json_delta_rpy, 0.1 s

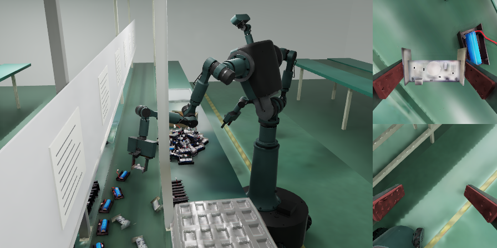R 578 -389 -100, 52 2 -86, -3 -100 -5, 86. L 400 748 49, -4 26 -97, 99 14 0, 70. Base. Camera -695 1776 822, 57 -74 -34, -79 -61 0

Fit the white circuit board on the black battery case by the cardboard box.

{"left": {"position": {"x": 0.6, "y": 1.0, "z": 1.0}, "rotation": {"roll": 0.0, "pitch": 0.1, "yaw": -0.8}, "grip": 0.34}}
